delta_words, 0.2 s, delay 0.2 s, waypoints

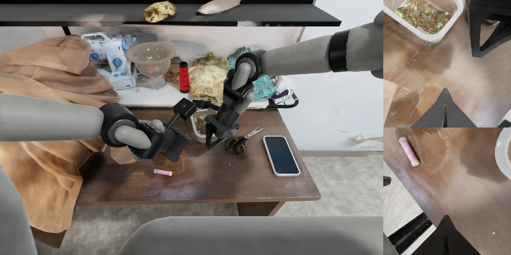R 54 438 348, -41 87 -27, 61 48 64, 0. L -21 416 334, 43 77 47, 74 0 -68, 0. Base. Camera 527, 0 72 69, 100 -1 0

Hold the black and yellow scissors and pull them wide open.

R right 44 away 14 tipnear 5 cw 9 L right 47 down 13 away 14 tipaway 1 ccw 5 tipright 2 B500500500
